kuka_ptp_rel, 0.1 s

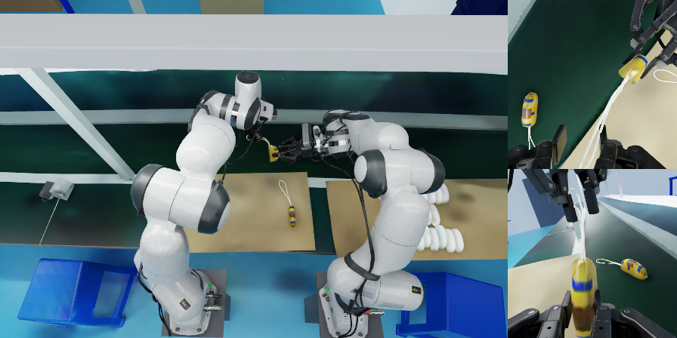R joints -11 35 14 -116 76 110 -134, 553 -28 130, -2 96 -27, 97 -4 -22, 27. L joints -45 16 27 -110 -7 123 37, 570 80 212, 0 1 -100, -79 -61 0, 41. Camera -98 28 1248, 45 3 -89, 2 -100 -2

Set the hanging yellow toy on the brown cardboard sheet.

R: PTP_REL {A1 2.29, A2 -3.39, A3 -0.32, A4 -2.21, A5 -4.00, A6 2.66, A7 11.07}
R: GRIP(0.0)
L: PTP_REL {A1 1.91, A2 0.29, A3 0.49, A4 -0.03, A5 -0.18, A6 0.21, A7 2.39}
L: GRIP(40.2)
